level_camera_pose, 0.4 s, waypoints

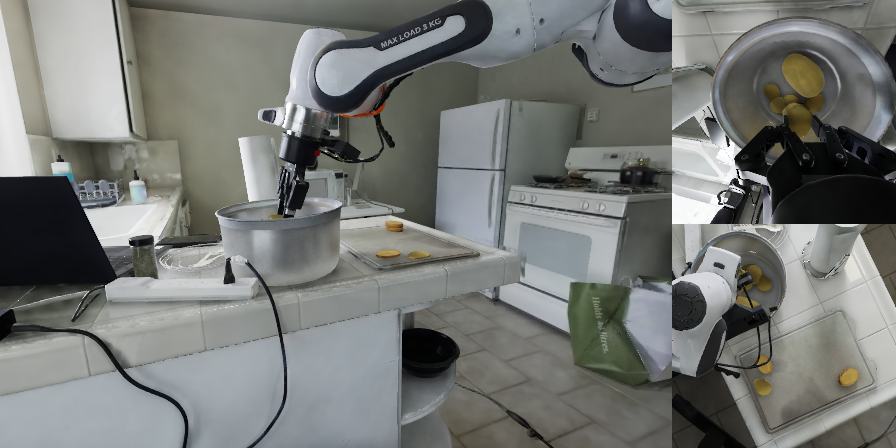R -108 128 689, -27 96 8, 33 17 -93, 45. Camera 243, -1 21 98, 100 3 0
R473532422473596508533517407045

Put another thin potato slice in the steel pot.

R466540423472595513534522409035
